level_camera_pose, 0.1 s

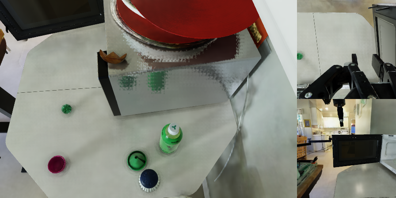R -540 373 603, 9 100 -1, -9 1 100, 27. Camera 743, 0 89 45, 100 0 0
R365593401509600499491501600027

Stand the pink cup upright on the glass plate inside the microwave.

R372596392516599498496502600028
